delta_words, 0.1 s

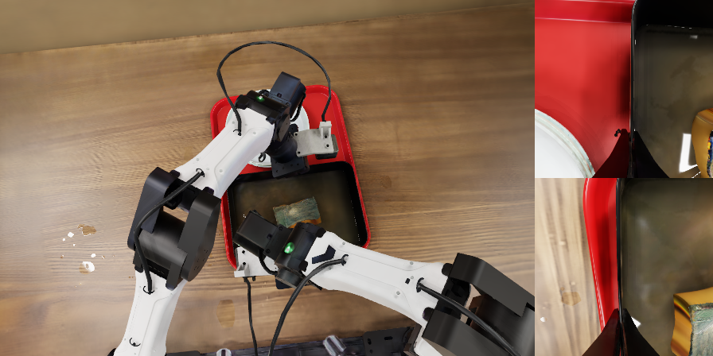R 28 819 123, -3 99 16, -13 -17 98, 2. L 59 815 308, 42 91 -7, 15 -14 -98, 3. Camera 861, -1 94 33, 100 1 0

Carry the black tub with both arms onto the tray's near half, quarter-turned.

R right 3 down 3 ccw 1 tipright 1 close 2 L left 1 down 3 near 3 tipnear 1 tipleft 1 close 3
